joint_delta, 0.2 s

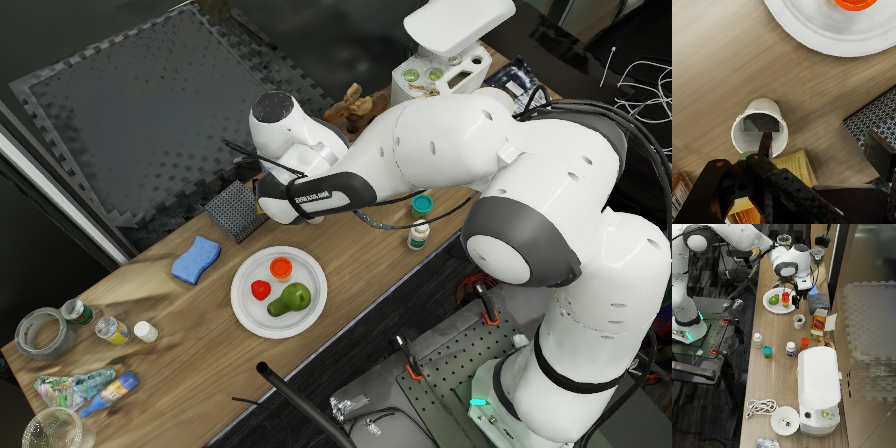R joints 18 19 2 -118 -6 139 46, 567 206 123, 5 -2 -100, 38 92 0, 72. Camera 55 379 1046, 40 -23 -89, -50 -87 -1

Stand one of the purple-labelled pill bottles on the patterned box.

R450457506434506558349501
